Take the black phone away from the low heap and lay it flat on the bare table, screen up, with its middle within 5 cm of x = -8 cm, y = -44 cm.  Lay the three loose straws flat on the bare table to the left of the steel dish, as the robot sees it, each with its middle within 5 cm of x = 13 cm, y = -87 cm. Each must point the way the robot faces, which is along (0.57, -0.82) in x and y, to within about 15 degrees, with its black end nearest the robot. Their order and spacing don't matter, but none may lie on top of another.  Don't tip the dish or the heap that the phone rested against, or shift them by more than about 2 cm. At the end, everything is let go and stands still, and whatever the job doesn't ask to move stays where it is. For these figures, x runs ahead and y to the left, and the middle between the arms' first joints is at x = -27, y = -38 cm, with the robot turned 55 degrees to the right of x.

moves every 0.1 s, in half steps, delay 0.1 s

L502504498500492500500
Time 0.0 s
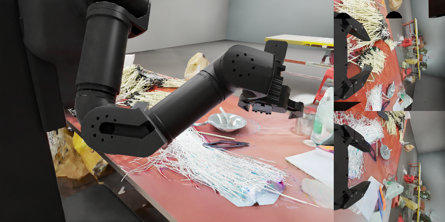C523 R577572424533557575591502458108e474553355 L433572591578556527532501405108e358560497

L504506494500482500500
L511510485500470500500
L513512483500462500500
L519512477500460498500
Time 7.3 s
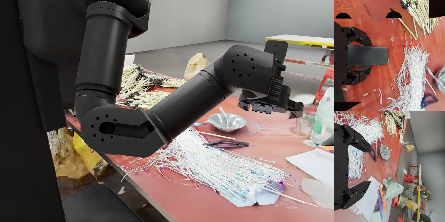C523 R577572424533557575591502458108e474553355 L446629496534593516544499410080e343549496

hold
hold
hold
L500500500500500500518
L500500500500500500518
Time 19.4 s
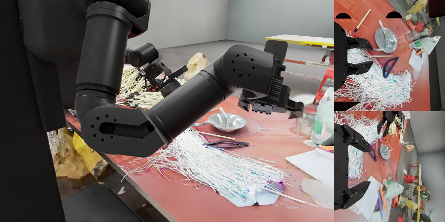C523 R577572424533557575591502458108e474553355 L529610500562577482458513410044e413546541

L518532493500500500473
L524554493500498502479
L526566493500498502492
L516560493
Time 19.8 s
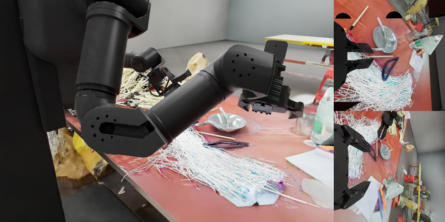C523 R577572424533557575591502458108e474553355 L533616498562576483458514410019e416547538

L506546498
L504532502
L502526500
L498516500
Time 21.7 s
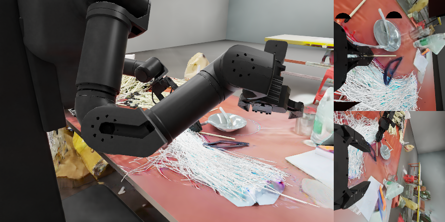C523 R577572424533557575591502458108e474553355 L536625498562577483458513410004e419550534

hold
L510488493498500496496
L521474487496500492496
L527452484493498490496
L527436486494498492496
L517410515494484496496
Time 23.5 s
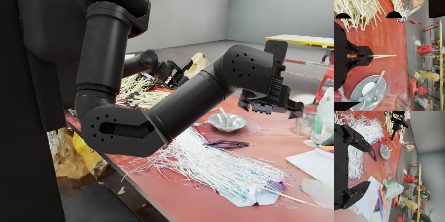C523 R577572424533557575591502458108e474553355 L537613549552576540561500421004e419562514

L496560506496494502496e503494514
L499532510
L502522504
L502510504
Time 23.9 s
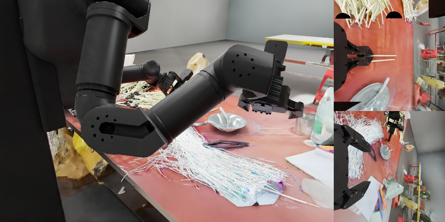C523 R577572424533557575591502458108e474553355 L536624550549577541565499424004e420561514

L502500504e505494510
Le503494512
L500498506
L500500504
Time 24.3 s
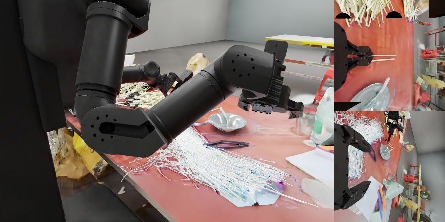C523 R577572424533557575591502458108e474553355 L536625550549577540565499424005e420561515

L500500504
L500500504
hold
hold
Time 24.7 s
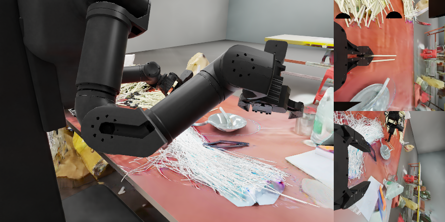C523 R577572424533557575591502458108e474553355 L537625550549577541565499424005e420561515

hold
hold
L498498500500498502519
L498498500500498502519
L502498498498500500516
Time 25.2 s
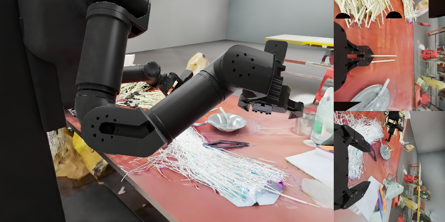C523 R577572424533557575591502458108e474553355 L536625550548577541565500424011e420560515

L504498498498500498507e499496510
L502498500e499496510
L498498504
hold
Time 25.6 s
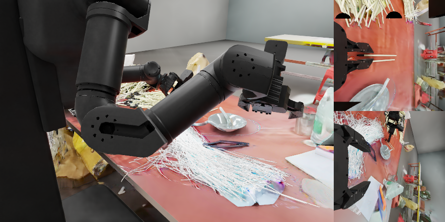C523 R577572424533557575591502458108e474553355 L536625550548578541565499424022e420560516

hold
hold
hold
hold
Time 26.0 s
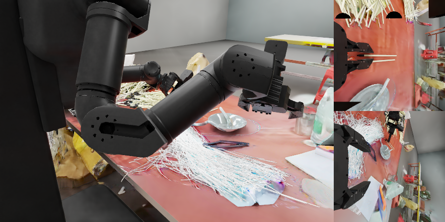C523 R577572424533557575591502458108e474553355 L536625550548578540565499424023e420560516

hold
hold
hold
L496484500500506500540
L492470500500510500540
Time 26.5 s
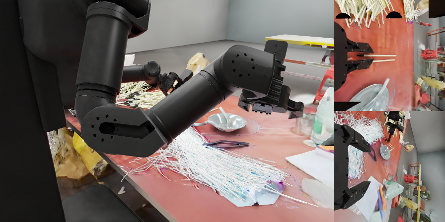C523 R577572424533557575591502458108e474553355 L536625550548578540565499424027e419560517

L474450507502524500540
L459440510502538500525
L437450524502548500514
L431462518500556498507
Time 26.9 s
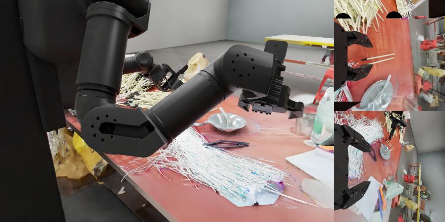C523 R577572424533557575591502458108e474553355 L530616551556578529547499412070e410556528

L419482521502558500500
L419492519504560502500
L419500519502560502500
L419500519502558502500
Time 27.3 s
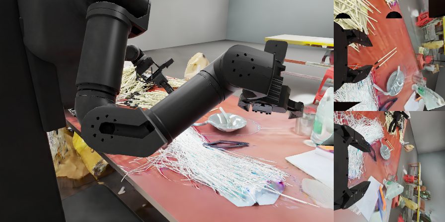C523 R577572424533557575591502458108e474553355 L514612554564577502506498400075e392544544

L415502521502556502500
L415504521502558502500
L413504525500558502500
L413504525500556502500
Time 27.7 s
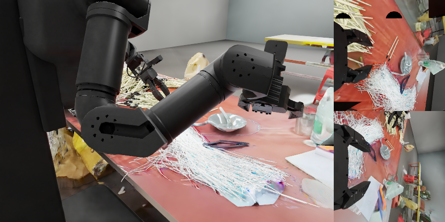C523 R577572424533557575591502458108e474553355 L498611557559577475462499407075e383533552

L419506529502552502500
L425506526502548502500e516506499
L445504521500536502500e518512497
L463502516498524500500
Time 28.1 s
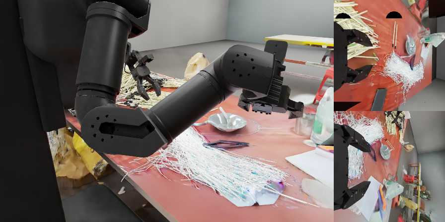C523 R577572424533557575591502458108e474553355 L483611560545578456430499428075e384531553

L480504509500512500500
L494502508
hold
hold
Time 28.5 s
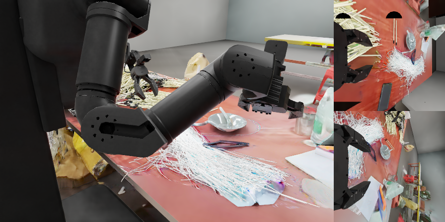C523 R577572424533557575591502458108e474553355 L479611562541577452425499434075e386532553

L506516494500498500460
L513532487500498500460
L515550477498500502460
L515562477498500502474
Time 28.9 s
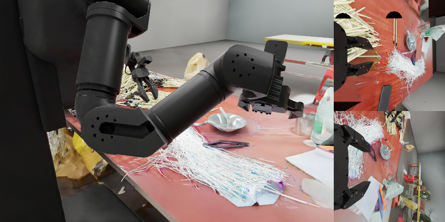C523 R577572424533557575591502458108e474553355 L481614561542577453425500434043e388533552

L509552485500498502485
L502538492500498502493
L500526496
L500524494
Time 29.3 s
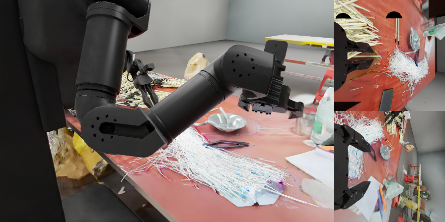C523 R577572424533557575591502458108e474553355 L484623558542578453426500433024e393537550

L498516498
L496508498
L496504498
L498504498
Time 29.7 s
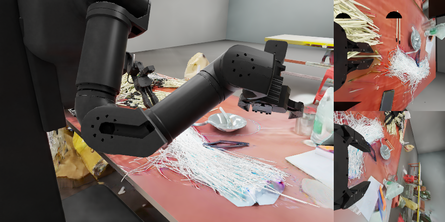C523 R577572424533557575591502458108e474553355 L484625558542578453426499433023e394539549

L498504498
L498504498
L498504498
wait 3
L500500500500500500477
L500500500500500500477
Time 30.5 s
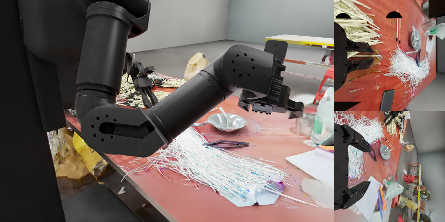C523 R577572424533557575591502458108e474553355 L484625557542578453426499433020e394539549

L500500500500500500484
hold
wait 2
L515498483498500498496
L530494466
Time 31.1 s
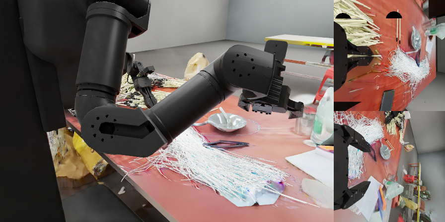C523 R577572424533557575591502458108e474553355 L484625557542578453426499433004e394539549

L543492450496502496496
L547490443496502494496
L547490445496500496496
L545490445494500496496
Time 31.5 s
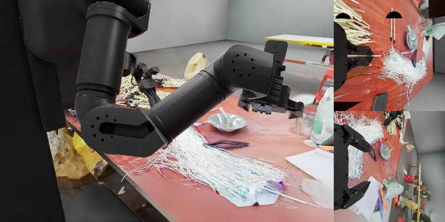C523 R577572424533557575591502458108e474553355 L492624549544576451426499433005e396540548

L549484443494500496496
L549480443496500496496
L552440471502484500496
L552404499508466508496
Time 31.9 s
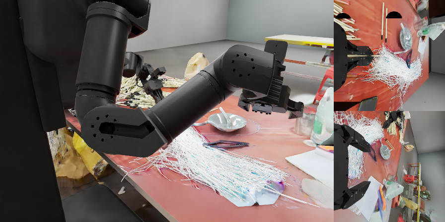C523 R577572424533557575591502458108e474553355 L503620538547574452430498428005e397542547

L562410527508452506496e480496503
L576438534504444500496e509522483
L574476538500438500496
L575488544500438498496
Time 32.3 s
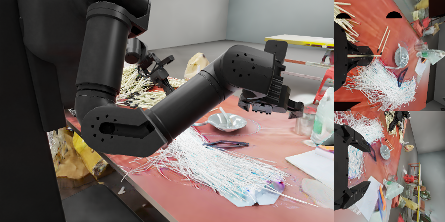C523 R577572424533557575591502458108e474553355 L514609546557578474460499408005e397542546

L577492544498436498496
L573496546498436498496
L573496546498436498496
L571498548496436498496
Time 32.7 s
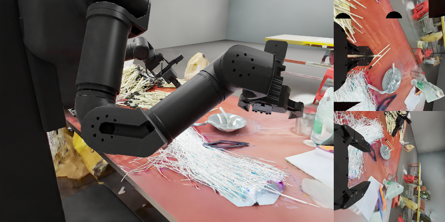C523 R577572424533557575591502458108e474553355 L530608556563578504505501400004e410551535

L573504546496436498496
L571512548496434500496
L564540540496442498496
L556566537498450498496
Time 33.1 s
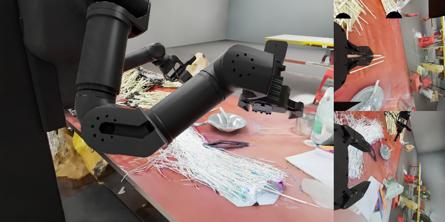C523 R577572424533557575591502458108e474553355 L544610566555577532550500413004e429554520

L523576521498470502496
L505558514500490504496
L502536506
L500526506500498500496
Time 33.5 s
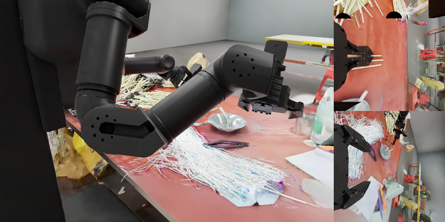C523 R577572424533557575591502458108e474553355 L549623569548578540565499424005e439549517

L502510504
L502500504
L502496504
L502496504
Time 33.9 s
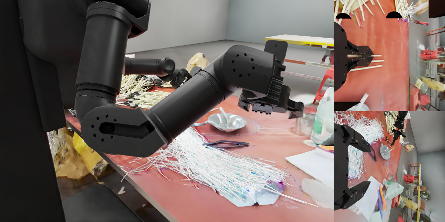C523 R577572424533557575591502458108e474553355 L549626569548578541565499424005e440547518

L502496502
L502496502
L502496502
L502496502
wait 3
L500498500500500500519
L500498500500500500519
L500500500500500500516
L498502500500500500507
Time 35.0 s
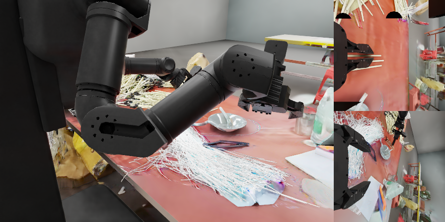C523 R577572424533557575591502458108e474553355 L549625570548578540565499424018e440547518

hold
hold
hold
hold
L498486498500500500540
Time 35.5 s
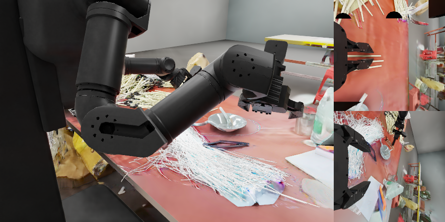C523 R577572424533557575591502458108e474553355 L549625570548578541565499424023e439548518

L498470496500500500540
L489440491502500500540
L481420483500500500540
L468412470500500498540e443528517
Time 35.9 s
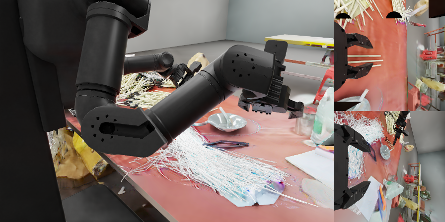C523 R577572424533557575591502458108e474553355 L547617568547578541565500424066e436550519

L456414460502500496536e437530514
L456442464504502500523
L470462468500502498511
L485480487
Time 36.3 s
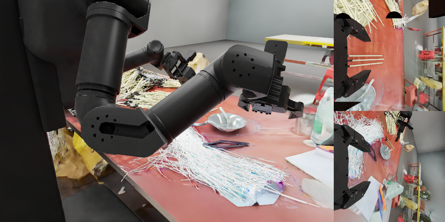C523 R577572424533557575591502458108e474553355 L539603561548578541565500424106e426555520

L494494498e490500509
Le497496510
L498498504
hold
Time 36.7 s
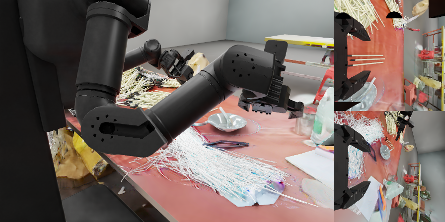C523 R577572424533557575591502458108e474553355 L538601560548578540565499424108e424556520

hold
hold
hold
hold
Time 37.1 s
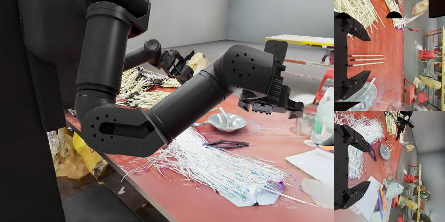C523 R577572424533557575591502458108e474553355 L538601560548577541565499424108e424556520

hold
hold
hold
hold
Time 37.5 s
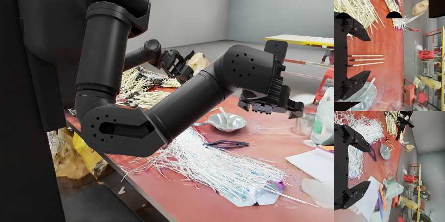C523 R577572424533557575591502458108e474553355 L538601560548577541565499424108e424556520

hold
hold
hold
hold
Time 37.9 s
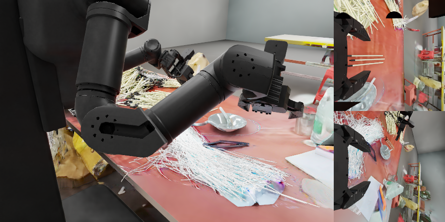C523 R577572424533557575591502458108e474553355 L538601560548577541565499424108e424556520

done
